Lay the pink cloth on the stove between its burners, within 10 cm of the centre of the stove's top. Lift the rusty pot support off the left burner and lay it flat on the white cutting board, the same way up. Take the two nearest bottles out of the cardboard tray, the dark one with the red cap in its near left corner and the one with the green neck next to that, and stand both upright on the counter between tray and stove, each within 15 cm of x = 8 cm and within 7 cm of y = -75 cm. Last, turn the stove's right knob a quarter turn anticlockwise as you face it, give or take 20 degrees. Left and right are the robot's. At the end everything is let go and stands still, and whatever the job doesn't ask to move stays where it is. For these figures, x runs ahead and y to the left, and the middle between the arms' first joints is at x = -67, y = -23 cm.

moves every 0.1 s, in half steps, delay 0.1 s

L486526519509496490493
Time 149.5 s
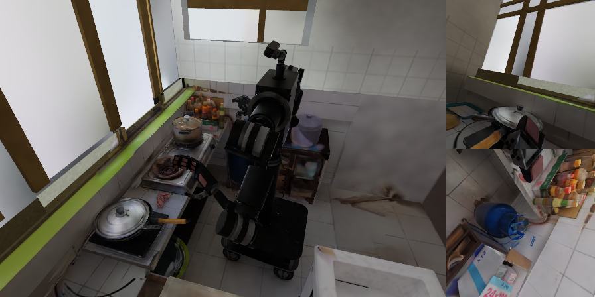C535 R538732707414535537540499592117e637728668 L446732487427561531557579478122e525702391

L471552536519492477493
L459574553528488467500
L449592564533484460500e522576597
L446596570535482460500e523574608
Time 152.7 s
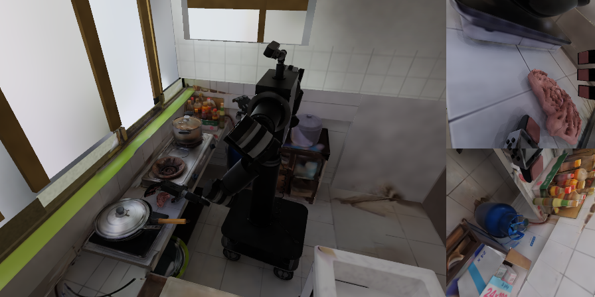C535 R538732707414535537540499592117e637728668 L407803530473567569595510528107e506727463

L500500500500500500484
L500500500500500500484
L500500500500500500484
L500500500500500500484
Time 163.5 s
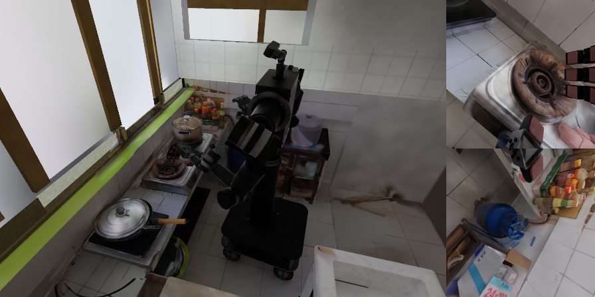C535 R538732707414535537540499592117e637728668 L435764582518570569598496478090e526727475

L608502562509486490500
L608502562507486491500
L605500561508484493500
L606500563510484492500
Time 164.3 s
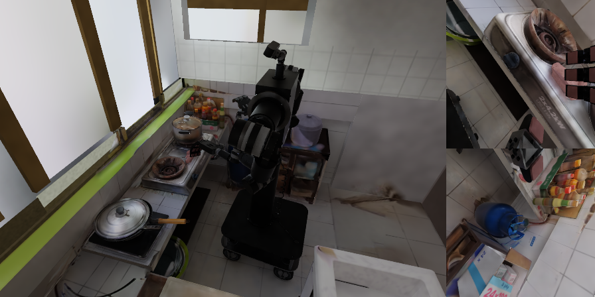C535 R538732707414535537540499592117e637728668 L473772605510561579599487497090e555718496

L474550526
L464518539e429498533
L463502546e435490537
L462496544
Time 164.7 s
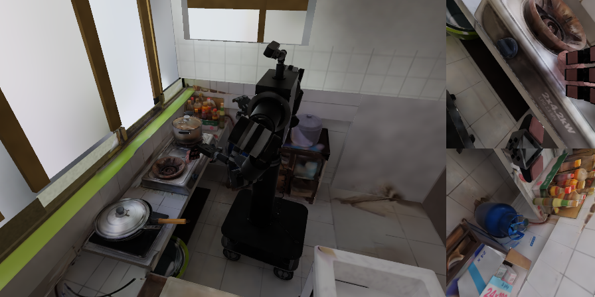C535 R538732707414535537540499592117e637728668 L469782611511561579599486497090e541719500

L468490537
L472488533
L496456506
L517424482
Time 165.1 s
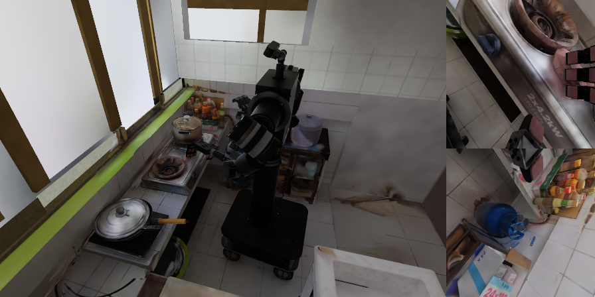C535 R538732707414535537540499592117e637728668 L463779618511561578599487496090e535715507

L492428454500502500500e566516456
L466432443499506503500e552506468
L437460431497510503500
L418492421492514506500
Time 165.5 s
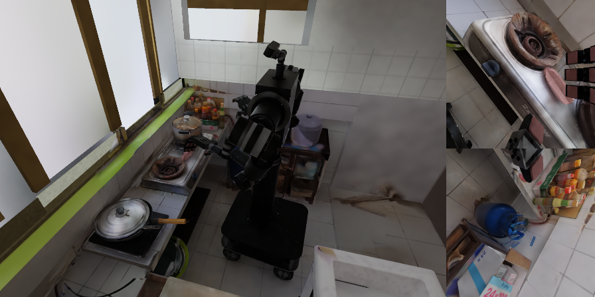C535 R538732707414535537540499592117e637728668 L459764609513563577599489492090e545718499

L408500419492514507500
L408500419493514509500
L408500419493514509500
L408500419491514510500
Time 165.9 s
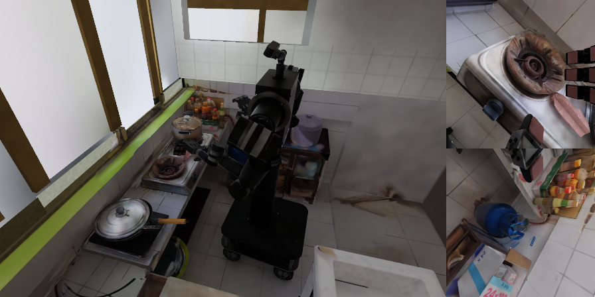C535 R538732707414535537540499592117e637728668 L441764592518568571598493481090e534723487

L408498419491516510500
L409498421492516507500
L423500434494512507500e418496436
L440498449494508507500e441492455
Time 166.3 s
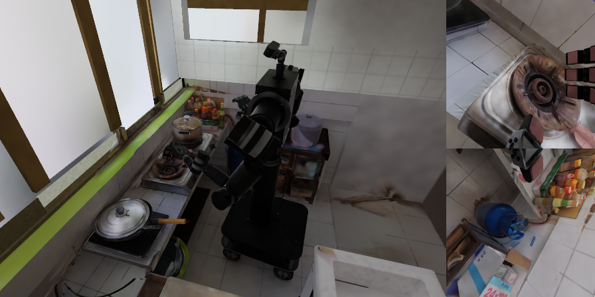C535 R538732707414535537540499592117e637728668 L423764576522573565595498470090e514726470

L470498474
L490500491
hold
hold
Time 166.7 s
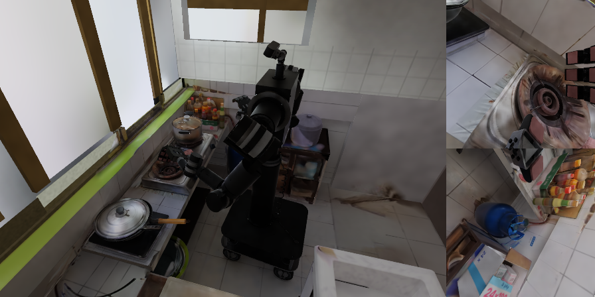C535 R538732707414535537540499592117e637728668 L417764571522574563595499468090e505725465

hold
L494520507492520497493
L487538512486538493493
L480538504490530496500
L486540502495516498500
L496540502499506498500
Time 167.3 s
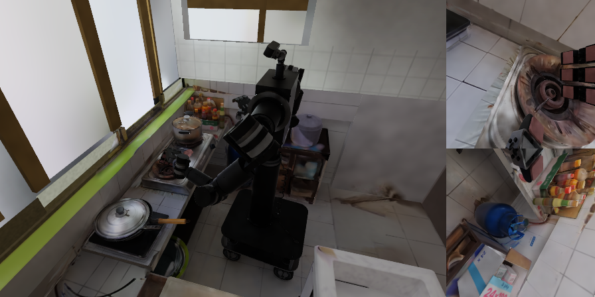C535 R538732707414535537540499592117e637728668 L415772573536578552586494450083e493720465

L499536503
L501536502
L501534502
L501518508
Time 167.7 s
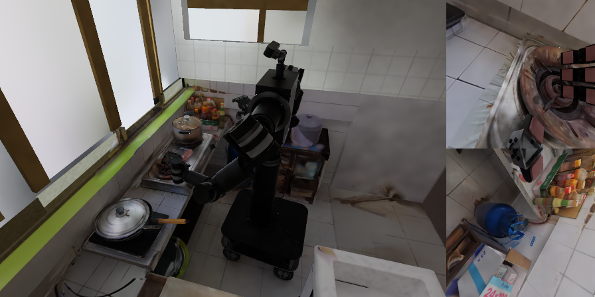C535 R538732707414535537540499592117e637728668 L415780573537578551585494448083e491719468

L499504513
L497500510
hold
hold
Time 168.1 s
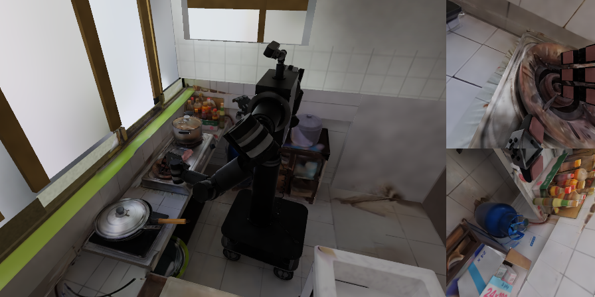C535 R538732707414535537540499592117e637728668 L415781575537578551585493448083e490718471

hold
L500500500498500501460
L500500500500500500460
L500500500500500500493
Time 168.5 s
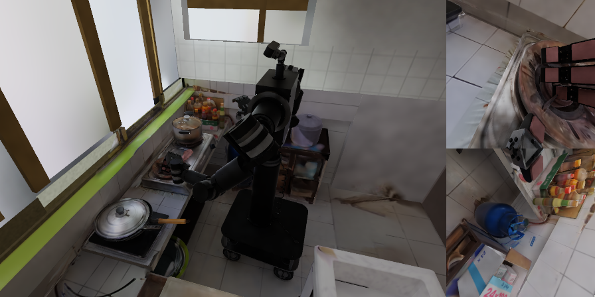C535 R538732707414535537540499592117e637728668 L415781575537578551585493448043e490718471

L500500500500500500493
hold
hold
hold
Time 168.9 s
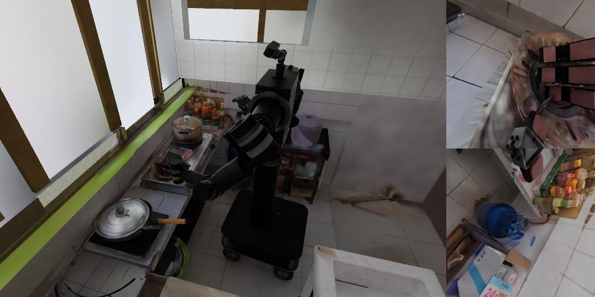C535 R538732707414535537540499592117e637728668 L415781575537578551585493448035e490718471

hold
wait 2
L501478497
L501454497498498501500
L508438484498482501500
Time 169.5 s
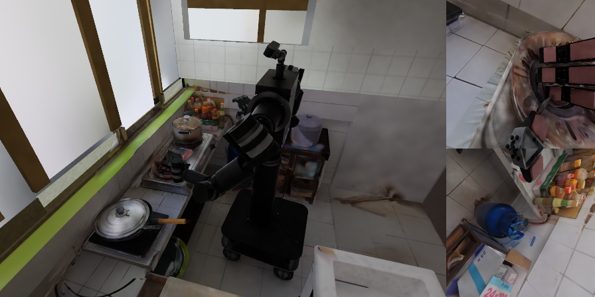C535 R538732707414535537540499592117e637728668 L415778574537578551586492449035e492719469

L520430470499466503500
L527436465500462504500
L518462480500478504500
L521466476499474503500
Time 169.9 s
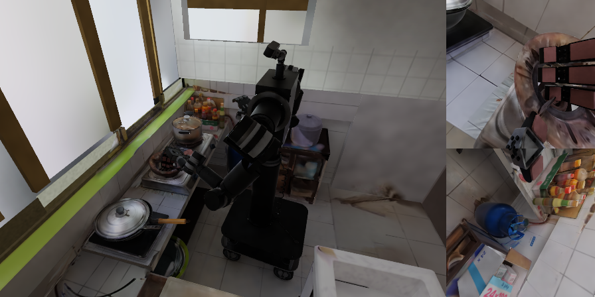C535 R538732707414535537540499592117e637728668 L418765569525578557595493469035e507725467

L513474484500480500500
L510496498
hold
hold
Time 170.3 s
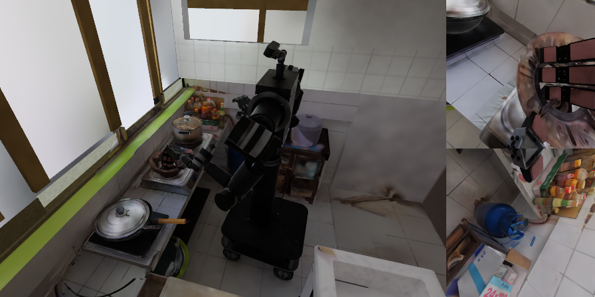C535 R538732707414535537540499592117e637728668 L420761567519578560597493478035e518727472

hold
L513492469500494500507
L524486438500488500507
L539482406500480500500
L549476383500474500500
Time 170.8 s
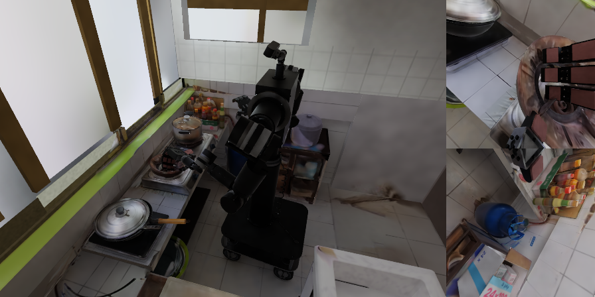C535 R538732707414535537540499592117e637728668 L424759557515578561599493485042e527727470

L556476373499474498500
L556476373499474498500
L553476372500474500500
L555476371500474500500
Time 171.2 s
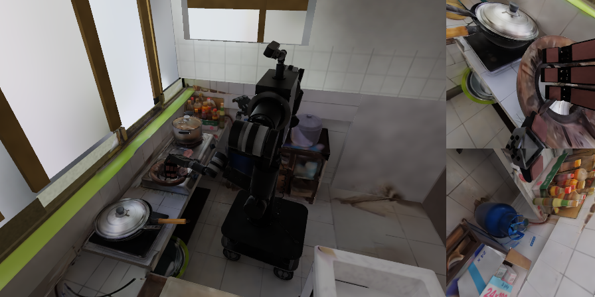C535 R538732707414535537540499592117e637728668 L435753530503578562600493504042e552725466

L555476371500472500500e609460487
L555476371499472498500e605454492
L555480370501472497500
L549482367500472500500
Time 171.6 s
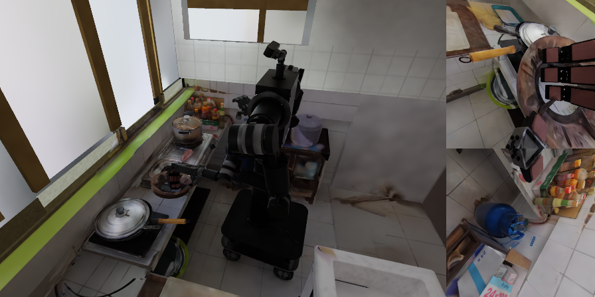C535 R538732707414535537540499592117e637728668 L446747503490578562597493525042e574717461

L549486365499472498500
L547490366499472498500
L542494366498472501500
L541498364500472500500
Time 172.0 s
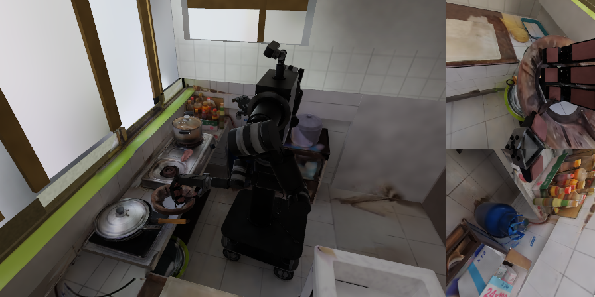C535 R538732707414535537540499592117e637728668 L455744474477578558589493545042e590706455

L538504361499470498500
L535508360497470499500e534460488
L532512362499470498500
L530514362502470499500
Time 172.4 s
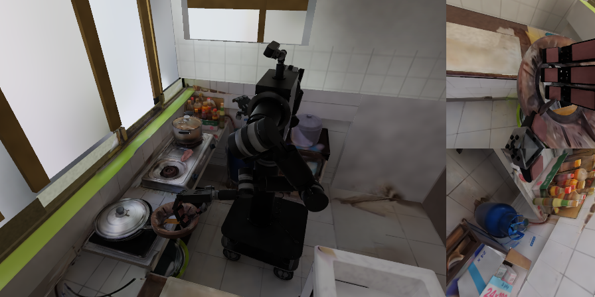C535 R538732707414535537540499592117e637728668 L463745444464578552577493564042e599697450

L529520365500470500500
L530526369497472499500
L530536373497476499500
L530544378500478500500
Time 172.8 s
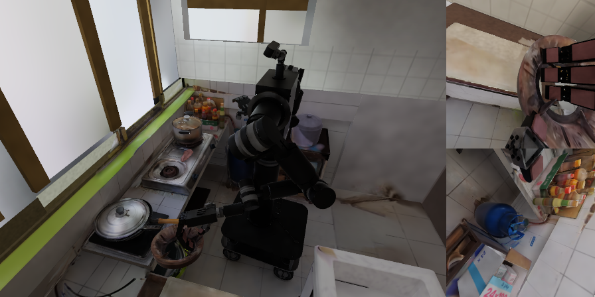C535 R538732707414535537540499592117e637728668 L469750416454578543561493579042e600694446

L531556386500480500500
L529564393500482500500
L528570400499486498500
L528576406499488498500
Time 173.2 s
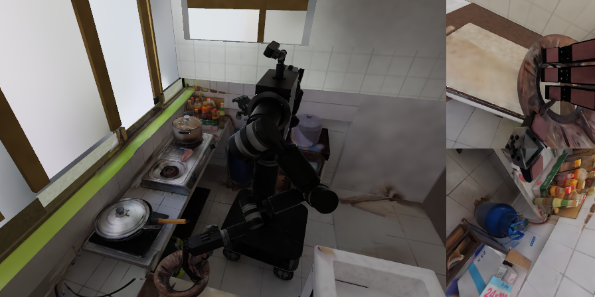C535 R538732707414535537540499592117e637728668 L475762391448578536549493587042e598693435

L527578409500488500500
L528580411497490499500
L523578426497492499500
L518576443
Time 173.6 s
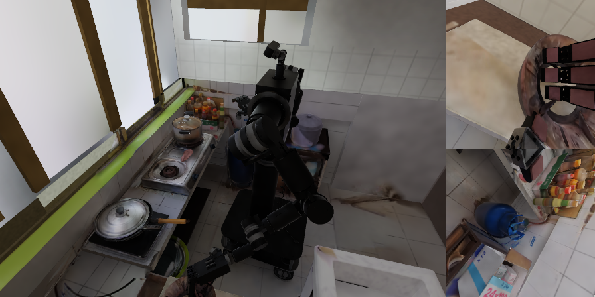C535 R538732707414535537540499592117e637728668 L481779372445578531541493591042e592693421

L511564463500498500500
L506556478
L504548488
L502544488
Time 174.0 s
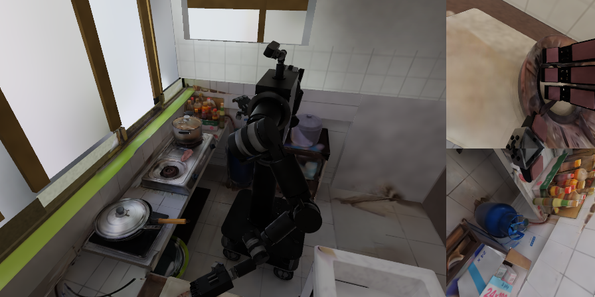C535 R538732707414535537540499592117e637728668 L484792365445578530540493591042e584697415

L500524494
L497506499
L500500500
hold
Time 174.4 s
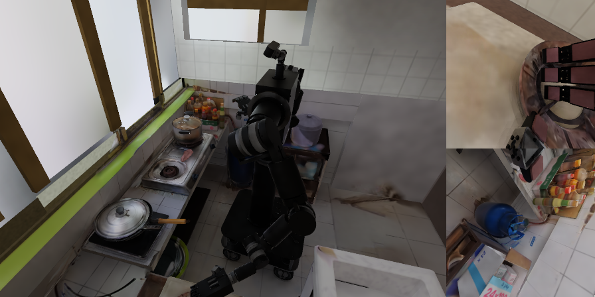C535 R538732707414535537540499592117e637727668 L484797364445578530540493591042e581700415

hold
R485504521505488491460 L501500502499500498540
R471508540508478484460 L501500502499500498540
R459510564514468477485 L500498500500498500515
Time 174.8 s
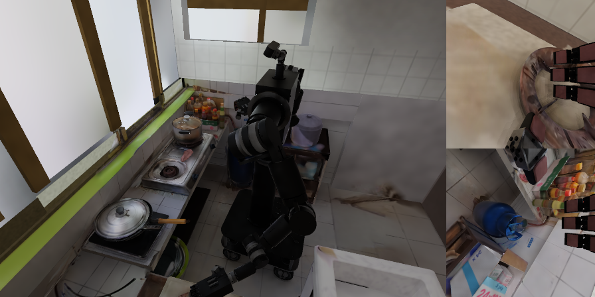C535 R535733709414539533534495594078e639726674 L484796364445578530540493591074e581700415

R448514580516458470487
R445514587517456467500 L501498502
R444512590519456468500 L501498502
R444510590519456468500 L500488500
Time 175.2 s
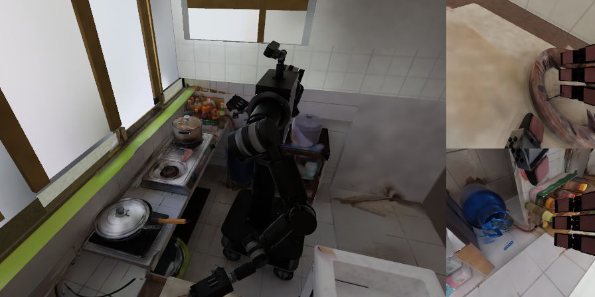C535 R523737725418556511500481598063e644718699 L484796364445578530539493592082e582699415

R445510592519456468500 L499478498
R445510592519456468500e499422608 L502460499
R445512592519456468500e487420600 L505444502
R443510593518456469500 L510430504
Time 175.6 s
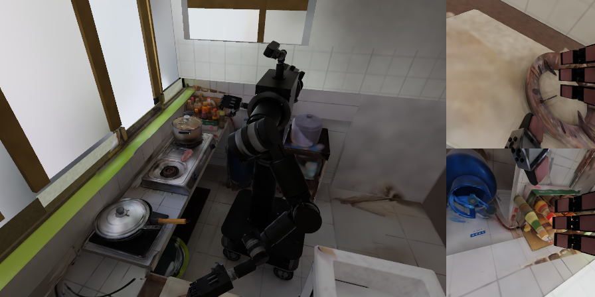C535 R511741742434574493460473588063e644702724 L484790364445578530539493592082e585696416

R442508595518456469500 L514420507
R441506593518458469500 L522422511e551448509
R443504593518460469500 L529426514e550446512
R452500583515466474500e435458536 L528442516
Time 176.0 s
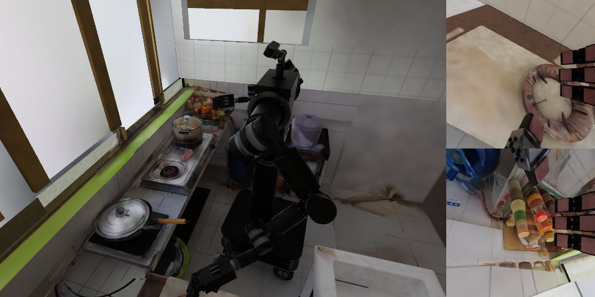C535 R499745759457589484428477565063e634684744 L487774367445578530539493592082e595687418

R465498562515476479500 L525456514
R478502531510486487500 L514476507
R491496510e493514492 L504492500
Re503514492
